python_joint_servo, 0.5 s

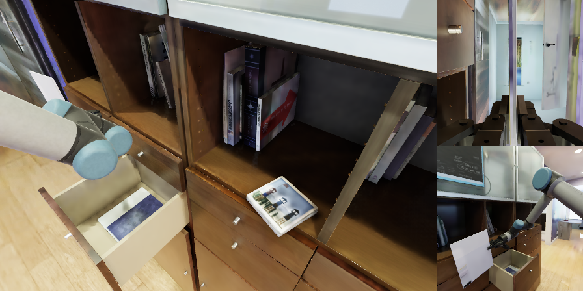R joints -190 -39 90 -92 -13 39, 654 263 11, 0 99 -15, -100 0 -2, 6. Camera 458 -510 430, 59 49 -64, 64 -77 0
arm.servo_j([-3.318, -0.679, 1.572, -1.599, -0.229, 0.673])
arm.gripper.move(0.006)

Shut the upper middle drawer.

arm.servo_j([-3.558, -0.841, 1.620, -1.537, -0.544, 0.214])
arm.gripper.move(0.000)
